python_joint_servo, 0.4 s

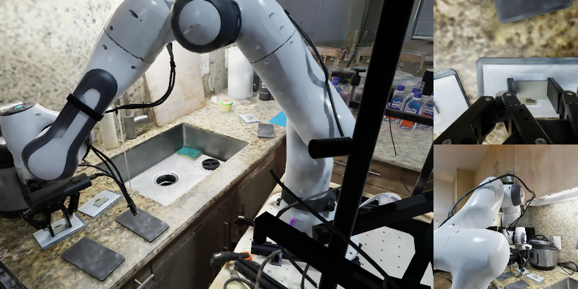R joints 29 37 2 -103 -3 140 47, 559 336 16, 0 0 -100, 24 97 0, 41. Camera -89 639 577, 42 -78 -47, -88 -48 0
arm.servo_j([0.509, 0.642, 0.031, -1.803, -0.052, 2.451, 0.821])
arm.gripper.move(0.041)

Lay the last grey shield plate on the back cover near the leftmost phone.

arm.servo_j([0.512, 0.640, 0.029, -1.807, -0.052, 2.451, 0.821])
arm.gripper.move(0.056)
